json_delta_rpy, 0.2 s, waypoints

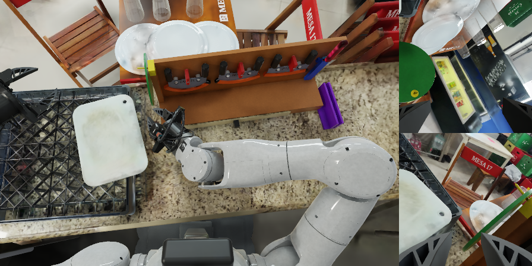R 415 129 265, 68 61 -40, 73 -53 44, 27. L 480 421 354, 78 -53 -35, 63 62 47, 76. Camera 137 4 974, 30 -1 -95, 0 -100 1

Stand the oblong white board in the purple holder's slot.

{"right": {"position": {"x": -10.6, "y": -11.3, "z": -19.5}, "rotation": {"roll": -5.4, "pitch": -9.5, "yaw": 13.9}, "grip": 0.32}, "left": {"position": {"x": -0.3, "y": 0.0, "z": 0.5}, "rotation": {"roll": 0.1, "pitch": -0.1, "yaw": 0.2}, "grip": 0.84}}
